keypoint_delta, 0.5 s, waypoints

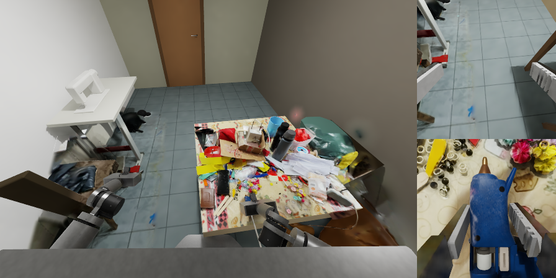R 218 783 279, -7 87 49, 99 0 14, 34. L -433 721 429, -2 65 76, 100 0 2, 78. Base. Camera 819, 0 72 69, 100 0 0

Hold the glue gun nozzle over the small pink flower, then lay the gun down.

R500518500484499498519499502 L500500500500500500500500500 B500500500
